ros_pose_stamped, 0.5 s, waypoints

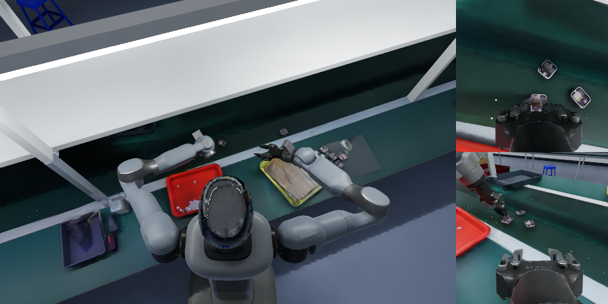R 549 -157 121, 47 67 -57, 82 -58 0, 53. L 601 138 36, 42 7 -91, 49 -86 16, 19. Camera -168 -18 1362, 50 2 -87, 0 -100 -2
right_pose: {position: {x: 0.5489, y: -0.1568, z: 0.1209}, orientation: {x: -0.787, y: -0.409, z: -0.410, w: 0.212}}
right_gripper: {position: 0.0530}
left_pose: {position: {x: 0.6006, y: 0.1375, z: 0.0361}, orientation: {x: 0.939, y: 0.267, z: 0.216, w: 0.023}}
left_gripper: {position: 0.0194}

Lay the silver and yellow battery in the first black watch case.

right_pose: {position: {x: 0.5488, y: -0.1567, z: 0.1209}, orientation: {x: -0.787, y: -0.409, z: -0.411, w: 0.211}}
right_gripper: {position: 0.0537}
left_pose: {position: {x: 0.6043, y: 0.1327, z: 0.0346}, orientation: {x: 0.938, y: 0.268, z: 0.219, w: 0.023}}
left_gripper: {position: 0.0144}
